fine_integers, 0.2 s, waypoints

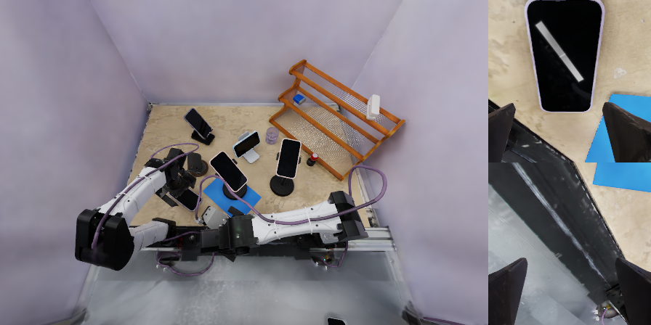R -7 30 138, 28 18 -94, 83 -53 15, 88. L 170 267 67, 10 17 -98, 82 -57 -1, 88. Camera -108 12 855, 48 0 -88, 0 -100 1
-744,2989,13764,-26822,-15156,-5283,8844,17028,26689,6715,-26844,-13976,-2617,8822

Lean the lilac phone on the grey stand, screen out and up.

-747,3012,13764,-26807,-15168,-5297,8894,17167,26505,5723,-26905,-13998,-2641,8920
